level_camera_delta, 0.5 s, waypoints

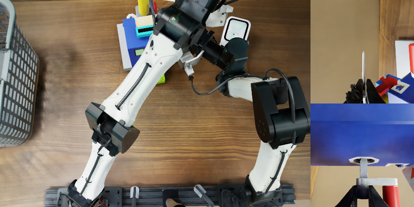R 85 723 456, -79 -1 62, -2 -100 -3, 13. L 84 601 466, 5 62 79, -5 79 -61, 3. Camera 903, 0 96 29, 100 0 0

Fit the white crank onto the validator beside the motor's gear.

R490500498500500500487 L500500500500500500497
